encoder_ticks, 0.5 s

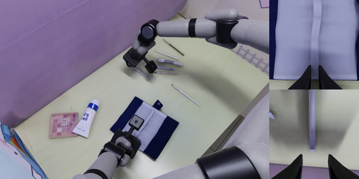R joints -53 21 -59 -54 -92 -46 -23, 560 -153 42, 32 2 -95, -10 99 -1, 35. L joints -68 48 -110 -98 41 5 -12, 302 107 24, 9 -50 -86, -98 -17 0, 10. Camera 103 303 889, 35 -37 -86, -72 -69 0
1443,2282,1376,1433,996,1522,1783,35,1277,2594,793,929,2514,2105,1910,10

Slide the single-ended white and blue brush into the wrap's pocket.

1458,2218,1430,1538,902,1506,1843,26,1277,2593,791,928,2517,2108,1908,0
